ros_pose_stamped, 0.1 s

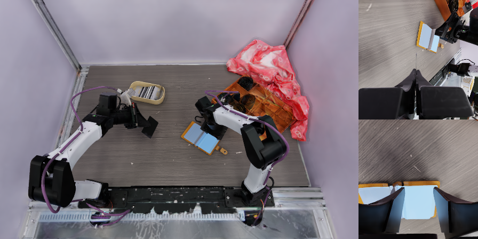R 290 -180 22, 26 -26 -93, -57 -82 7, 57. L 285 119 148, 40 -73 -56, -24 -67 70, 1. Camera -158 -29 966, 49 1 -87, -1 -100 -2
right_pose: {position: {x: 0.2900, y: -0.1802, z: 0.0221}, orientation: {x: 0.938, y: -0.290, z: 0.165, w: 0.087}}
right_gripper: {position: 0.0569}
left_pose: {position: {x: 0.2854, y: 0.1189, z: 0.1485}, orientation: {x: 0.882, y: -0.028, z: 0.237, w: 0.406}}
left_gripper: {position: 0.0005}

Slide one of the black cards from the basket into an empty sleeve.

right_pose: {position: {x: 0.3123, y: -0.1535, z: 0.0209}, orientation: {x: 0.953, y: -0.241, z: 0.176, w: 0.054}}
right_gripper: {position: 0.0537}
left_gripper: {position: 0.0000}
